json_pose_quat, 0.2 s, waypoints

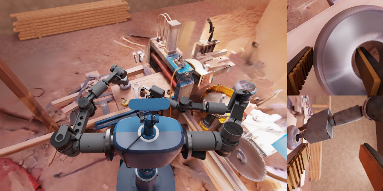R 414 9 200, 58 82 0, -1 0 100, 46. L 615 192 46, 38 -6 -92, -15 -99 0, 40. Camera -321 27 992, 65 -1 -76, -2 -100 0
{"right": {"position": [0.414, 0.009, 0.200], "rotation": [0.218, 0.211, 0.674, 0.673], "gripper": 0.046}, "left": {"position": [0.615, 0.192, 0.046], "rotation": [0.013, 0.978, -0.074, 0.196], "gripper": 0.040}}

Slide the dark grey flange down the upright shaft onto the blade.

{"right": {"gripper": 0.045}, "left": {"position": [0.606, 0.189, 0.089], "rotation": [0.015, 0.975, -0.088, 0.202], "gripper": 0.000}}
